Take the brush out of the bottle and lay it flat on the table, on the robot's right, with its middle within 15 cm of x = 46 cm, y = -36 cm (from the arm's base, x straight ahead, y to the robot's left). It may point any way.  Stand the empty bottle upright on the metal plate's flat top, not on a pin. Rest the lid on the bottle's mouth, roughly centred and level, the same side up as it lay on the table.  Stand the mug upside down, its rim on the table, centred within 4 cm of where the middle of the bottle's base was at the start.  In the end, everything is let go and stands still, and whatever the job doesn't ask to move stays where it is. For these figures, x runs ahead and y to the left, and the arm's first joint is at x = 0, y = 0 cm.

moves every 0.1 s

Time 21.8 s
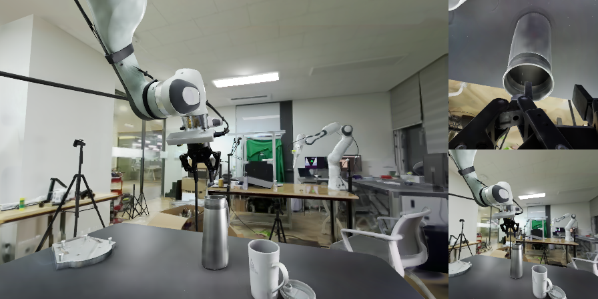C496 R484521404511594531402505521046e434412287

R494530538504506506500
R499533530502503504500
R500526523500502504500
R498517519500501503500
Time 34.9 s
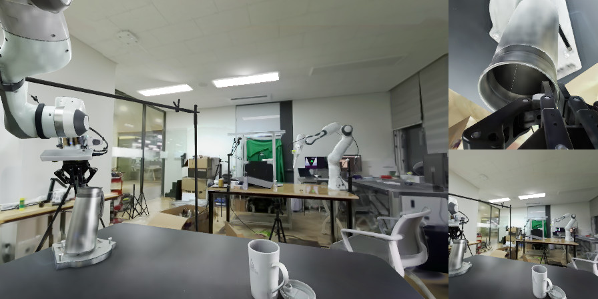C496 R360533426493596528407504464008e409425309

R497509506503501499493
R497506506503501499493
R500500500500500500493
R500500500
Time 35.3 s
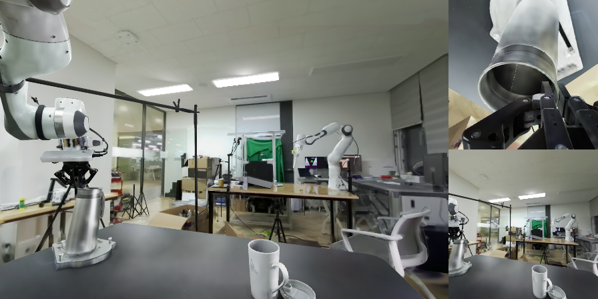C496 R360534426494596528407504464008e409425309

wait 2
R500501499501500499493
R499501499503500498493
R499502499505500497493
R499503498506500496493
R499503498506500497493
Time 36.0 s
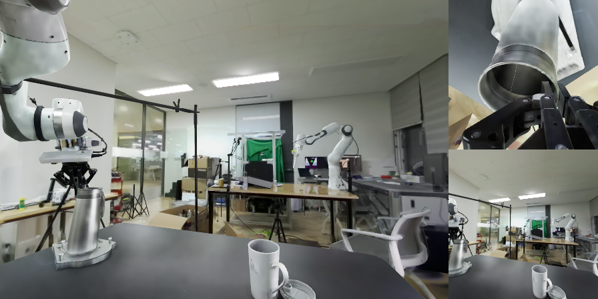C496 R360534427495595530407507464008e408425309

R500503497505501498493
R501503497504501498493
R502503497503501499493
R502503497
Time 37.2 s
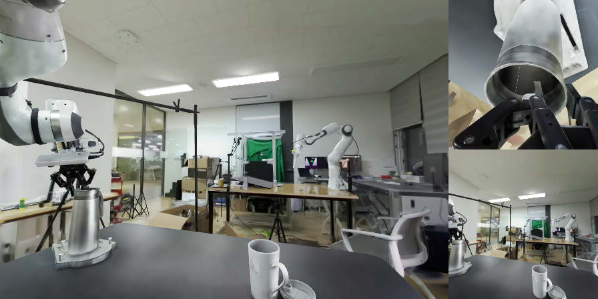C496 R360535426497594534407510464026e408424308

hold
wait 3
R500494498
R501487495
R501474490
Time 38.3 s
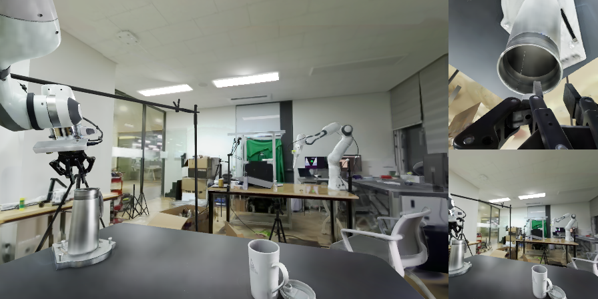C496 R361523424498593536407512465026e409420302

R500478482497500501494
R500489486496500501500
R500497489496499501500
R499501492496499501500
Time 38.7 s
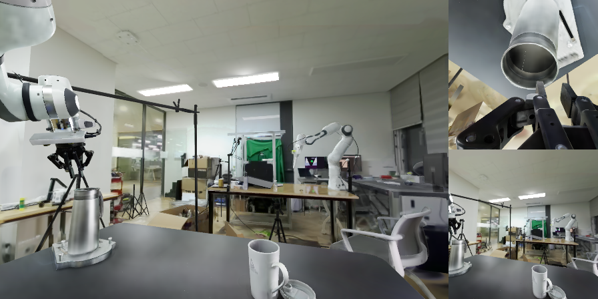C496 R361518421498593537407512466020e410417297

R498502494496499502500
R498501494497499502500
R498501495497499502500
R499500496497499501500
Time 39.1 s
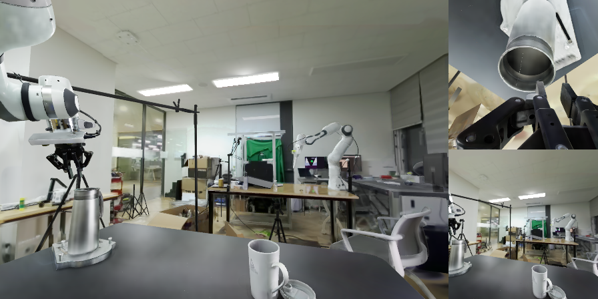C496 R361518420497594535407510466020e410417297

R500499497
hold
hold
hold
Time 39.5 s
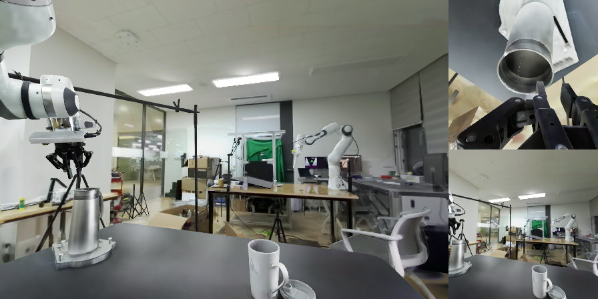C496 R361518419497594533407509465020e410417297

R499500502
R499501502
R499500502
R499500502
R499500502
R499500502
R499500502
R499501502
R499501502
R499501502
R499502502
R499502501
R499502501
R499502501
hold
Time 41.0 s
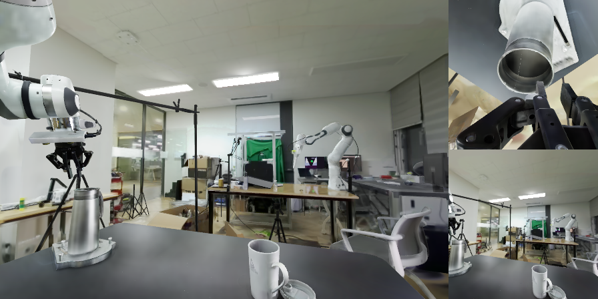C496 R361518420497594533407509465020e410417297

hold
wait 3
R509501498500499500500
R519503496
R539506492500497500500
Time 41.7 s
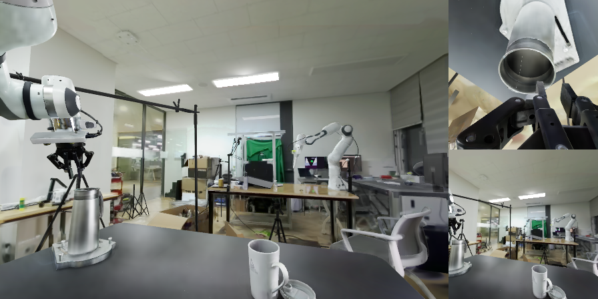C496 R362518420497594533407509464020e411417297

R556509487499495500500
R575510482500494501500
R586509476500493501500
R592509472501493501500
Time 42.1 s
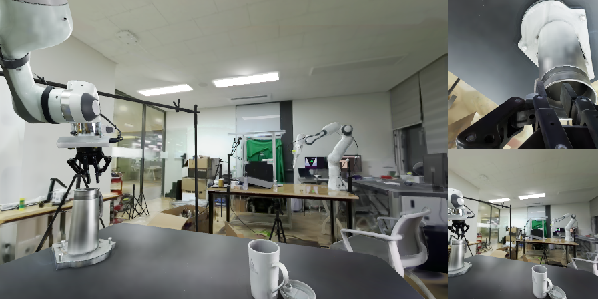C496 R382523419495595530409508459020e416415295

R594509469501492500500
R593509467501492500500
R592509467501492500500
R591509468502492500500
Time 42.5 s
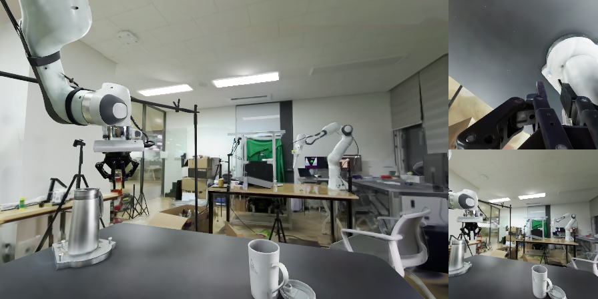C496 R406527413492596527412506453020e421413291

R591509470502493499500
R591509471502493499500
R590510471501493499500
R589510471501493499500
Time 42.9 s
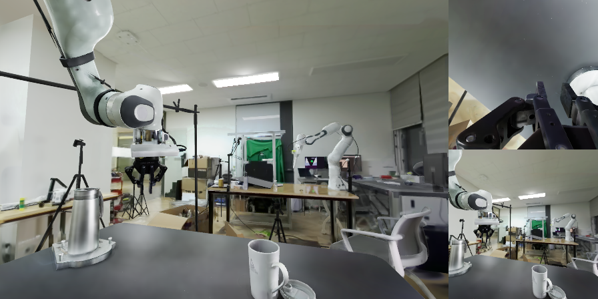C496 R437531407490596526416505446020e427412289

R589511471500493499500
R588512472499492500500
R587514474499492500500
R588515477499492501500
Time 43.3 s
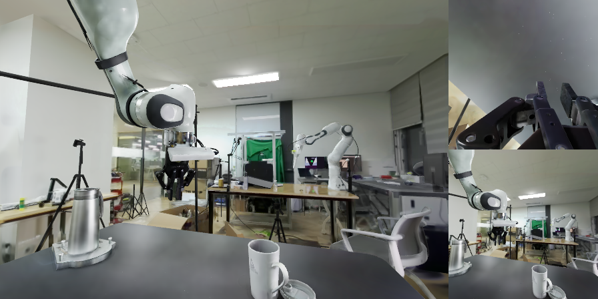C496 R463534398489596524420506440020e434412289

R588515481499493501500
R589516483499493501500
R589516485499493501500
R589516485499492501500
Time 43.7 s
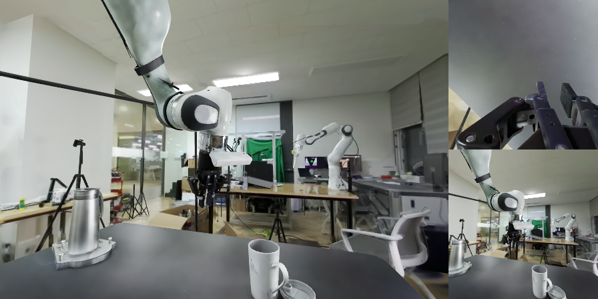C496 R490538392487597522424504435020e443416292

R590517486499492501500
R591517486499492501500
R592518487499493501500
R593520487499493501500
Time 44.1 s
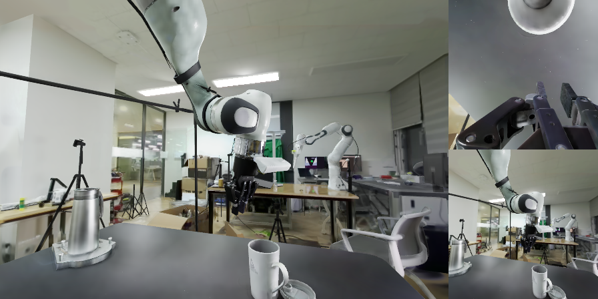C496 R515543386485597520429503430020e454423297

R593523487498492500500
R593529486498492500500
R593534486497492500500
R588545488497492499500
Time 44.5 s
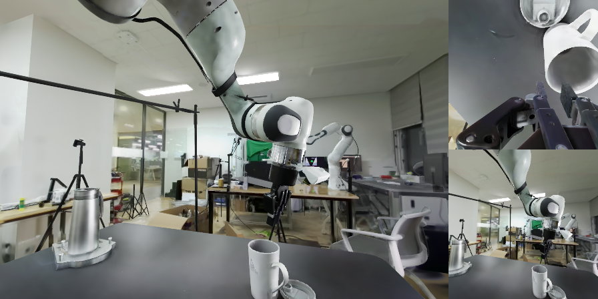C496 R540550381482597517434501425020e468435301

R583554489497492499500
R563564494498493499500
R546570498498494499500
R525565502498496499500
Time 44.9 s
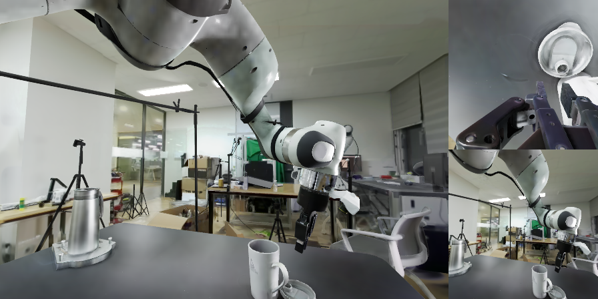C496 R555565378481597515438500422020e480451305

R511556505499497499500
R505540506
R506527506500499497500
R509513503501500496500
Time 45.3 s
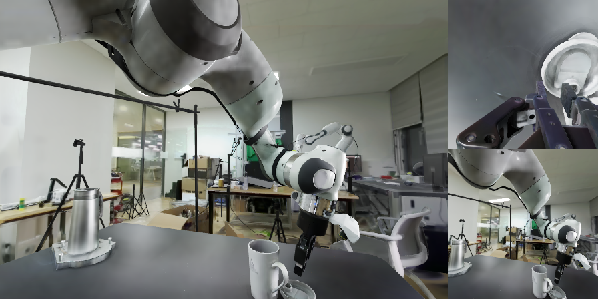C496 R554581380478597513440497420020e483463307

R511505501500500496500
R511500500500500496500
R510499500500500496500
R509500499500500496500
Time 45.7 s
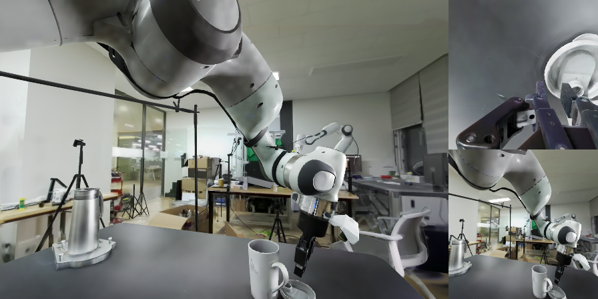C496 R555582380479597514439498420020e483464308

R509501498500500496500
R507501498
R504501498
R502501498
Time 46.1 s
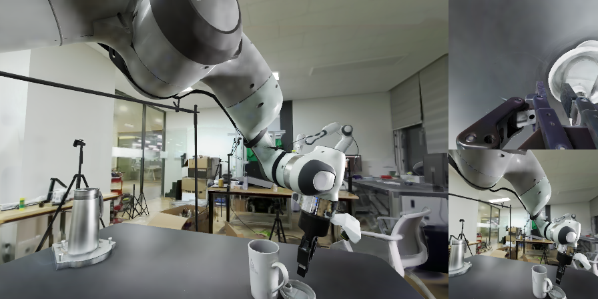C496 R557582380482597514440500420020e483464308

R500501498
R499500498
R499500498
R499500498
R498499499
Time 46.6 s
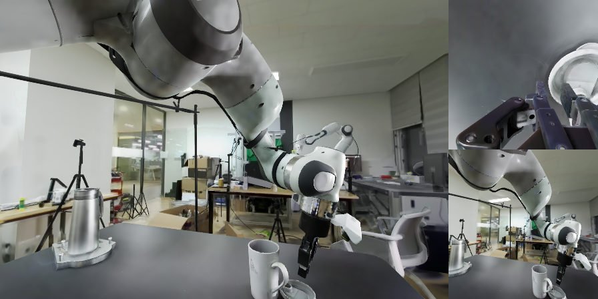C496 R557582380482597514440500420020e483464308

R498499499
R498499500
R499498500
R499498500
R499498500
R499498500
R499498500
R500498499
R500498499
R500498499
hold
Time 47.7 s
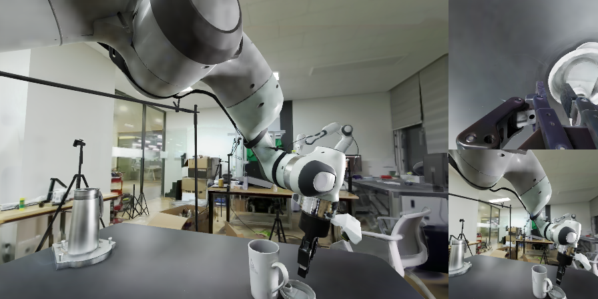C496 R557582380482597514439500420020e483464307

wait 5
R499505500
R499511501500501501500
R498517502
R499523503500503500500
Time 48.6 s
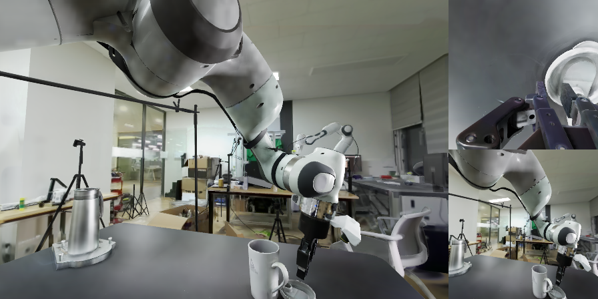C496 R556583379481597513439499421020e483464308

R501524504
R502524504
R503518505
R504513505
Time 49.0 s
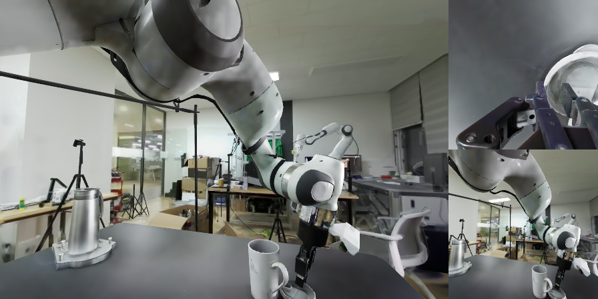C496 R555588379481597513438499422020e484465308

R505509506
R505507506
R505507506
R505506506
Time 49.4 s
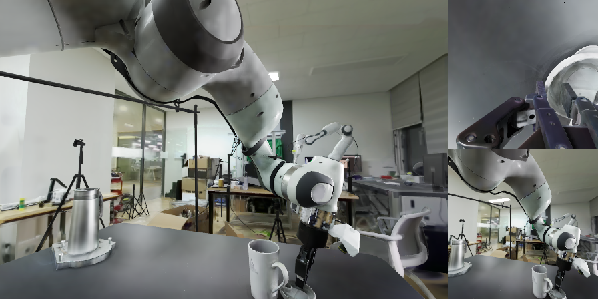C496 R555589379482597513437499422020e484466308

R505505505
R504503505
R503502504
R501500502
